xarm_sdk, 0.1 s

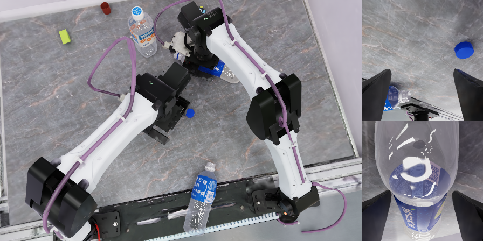R 450 -150 25, 8 -6 -100, 88 -47 10, 85. L 264 6 69, -1 2 -100, 77 -64 -2, 84. Camera 145 -5 753, 19 -2 -98, -14 -99 0
right.set_servo_cartesian([450.0, -149.6, 25.0, 174.3, 0.7, 62.0])
right.set_gripper_position(842)
left.set_servo_cartesian([264.1, 5.9, 68.8, -178.6, -0.3, 50.2])
left.set_gripper_position(840)

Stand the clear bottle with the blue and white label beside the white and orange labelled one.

right.set_servo_cartesian([448.6, -151.8, 23.1, 174.7, 0.9, 62.1])
right.set_gripper_position(849)
left.set_gripper_position(850)
